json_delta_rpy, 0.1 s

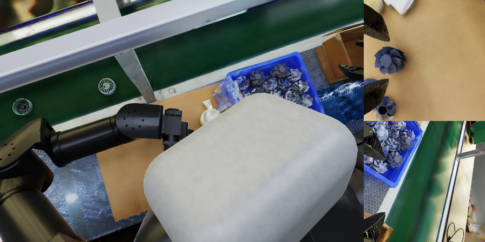R 267 -548 198, 69 41 -59, 49 -87 -2, 92. L 220 36 45, 0 0 -100, 41 91 0, 69. Camera 144 38 847, 14 -5 -99, -34 -94 0

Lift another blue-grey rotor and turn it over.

{"left": {"position": {"x": 2.5, "y": 2.5, "z": 5.9}}}
